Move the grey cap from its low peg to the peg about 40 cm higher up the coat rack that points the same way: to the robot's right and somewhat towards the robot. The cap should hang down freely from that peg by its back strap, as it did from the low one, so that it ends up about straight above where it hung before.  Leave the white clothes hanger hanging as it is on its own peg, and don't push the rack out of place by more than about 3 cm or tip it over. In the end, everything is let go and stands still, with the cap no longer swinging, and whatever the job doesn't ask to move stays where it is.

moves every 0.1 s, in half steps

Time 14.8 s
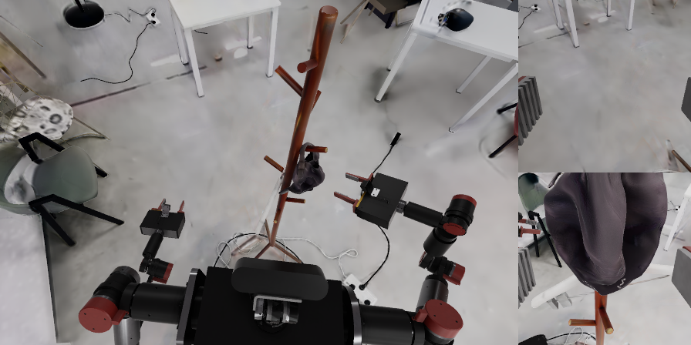C560 R569690348423533554556495583069e648731300 L421769367508540591600502490070e408753229

hold
hold
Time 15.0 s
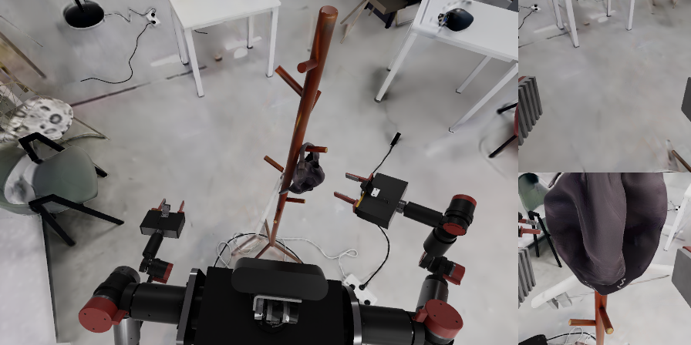C560 R569690348423533554556495583069e648731300 L421769367508540591600502490070e408753229

done
